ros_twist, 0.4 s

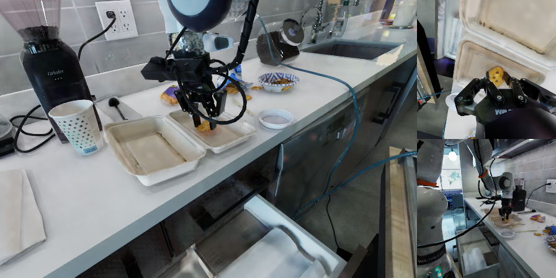R 536 89 32, -10 -3 -99, 99 7 -10, 41. Camera 246 444 290, 52 -65 -56, -81 -58 -7

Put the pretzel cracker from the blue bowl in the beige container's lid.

twist: {linear: {x: 0.000, y: 0.000, z: -0.007}, angular: {x: 0.00, y: 0.00, z: 0.00}}
gripper: {position: 0.042}
